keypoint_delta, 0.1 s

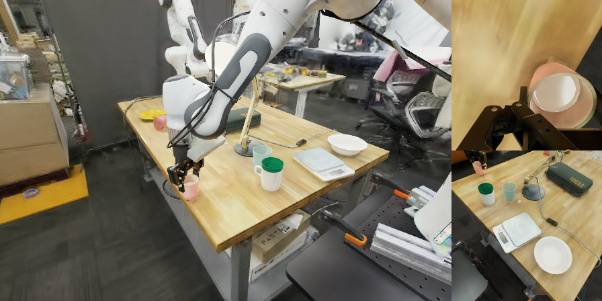R -130 457 595, 0 100 0, -57 0 -82, 66. Camera 508, -1 49 87, 100 2 0

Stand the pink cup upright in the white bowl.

R500481500480500467524500532
